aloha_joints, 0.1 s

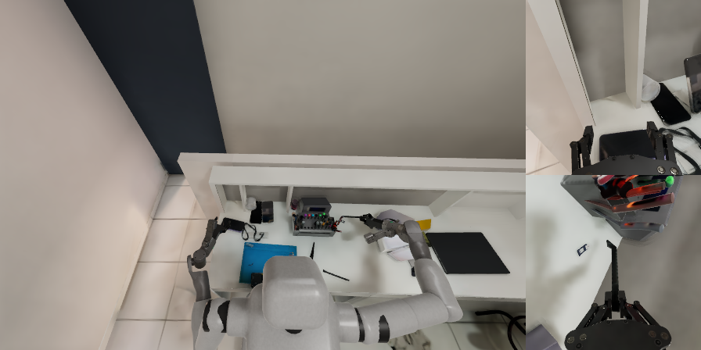R joints 50 74 -67 -61 -30 -49 6, 514 -452 156, 59 48 -65, 46 46 76, 9. L joints 18 17 -24 -111 -13 22 -32, 465 345 156, 93 -22 -28, -24 -97 -3, 72. Camera -42 74 1228, 62 4 -78, 5 -100 -1
[0.318, 0.297, -0.410, -1.934, -0.226, 0.391, -0.562, 1.00, 0.880, 1.295, -1.163, -1.062, -0.523, -0.861, 0.111, 0.13]

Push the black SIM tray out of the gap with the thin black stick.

[0.318, 0.297, -0.410, -1.934, -0.226, 0.391, -0.562, 1.00, 0.696, 1.387, -1.215, -1.120, 0.008, -0.743, 0.200, 0.00]
